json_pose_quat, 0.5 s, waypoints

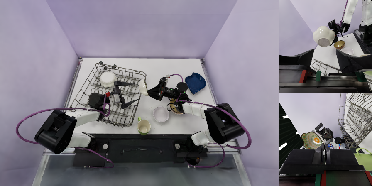R 259 -37 241, 26 97 2, -17 7 -98, 6. L 249 40 264, 16 -96 25, -85 -26 -46, 91. Camera -111 12 857, 51 0 -86, 0 -100 0
{"right": {"position": [0.259, -0.037, 0.241], "rotation": [0.714, -0.683, 0.153, -0.027], "gripper": 0.006}, "left": {"position": [0.249, 0.040, 0.264], "rotation": [0.349, 0.356, -0.499, 0.708], "gripper": 0.091}}

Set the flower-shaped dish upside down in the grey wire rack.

{"right": {"position": [0.258, -0.037, 0.241], "gripper": 0.000}, "left": {"position": [0.252, 0.040, 0.257], "rotation": [0.354, 0.376, -0.494, 0.699]}}
